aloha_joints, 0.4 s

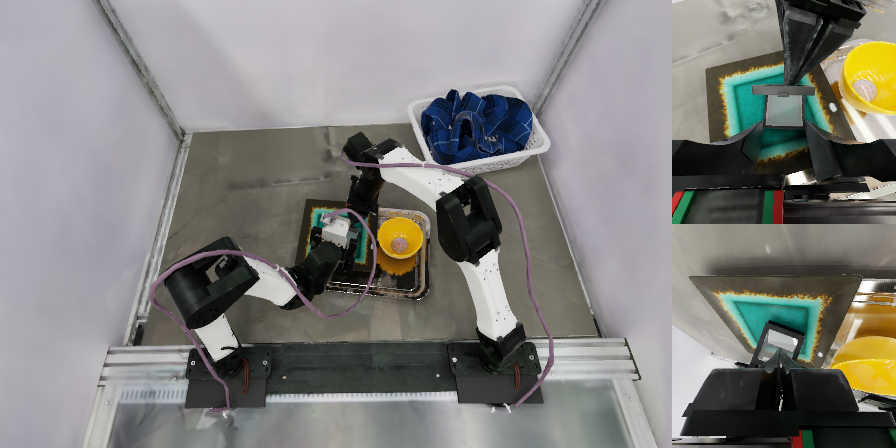R joints 35 129 109 -59 -13 49, 345 8 70, 2 30 -95, -23 -92 -30, 0. L joints -54 98 28 42 -30 -14, 288 42 37, 85 -33 -41, -37 -93 -1, 68. Camera -167 7 938, 50 4 -86, -1 -100 -5
[-0.948, 1.719, 0.494, 0.735, -0.522, -0.245, 0.78, 0.610, 2.244, 1.905, -1.037, -0.229, 0.860, 0.00]

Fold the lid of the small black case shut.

[-0.948, 1.719, 0.494, 0.734, -0.522, -0.245, 0.75, 0.635, 2.165, 1.824, -0.998, -0.199, 0.898, 0.00]
